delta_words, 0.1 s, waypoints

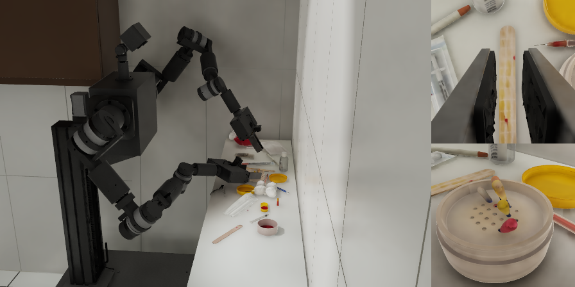R 136 764 1773, 80 27 54, 56 0 -83, 86. L 173 702 1872, 52 85 -12, -27 3 -96, 11. Camera 800, 0 34 94, 100 0 0

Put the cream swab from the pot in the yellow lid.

R right 6 down 11 away 8 tipaway 0 L right 0 tipaway 0 close 1
